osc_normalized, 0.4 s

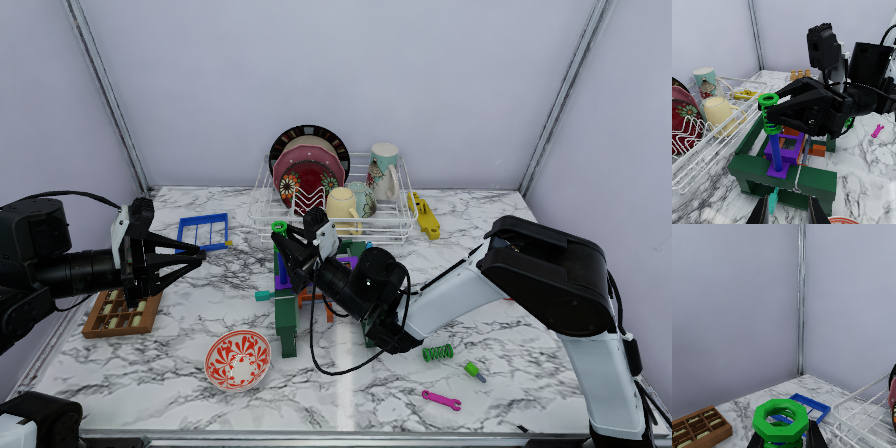R 282 95 231, 58 76 27, 80 -61 -1, 22. L 202 221 259, 43 -88 -19, -90 -42 -7, 24. Camera -186 11 652, 77 -1 -64, 0 -100 2

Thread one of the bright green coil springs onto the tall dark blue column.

[0.000, 0.000, -0.061, 0.000, 0.000, 0.000, 1.00, 0.000, 0.000, 0.000, 0.000, 0.000, 0.000, 0.49]
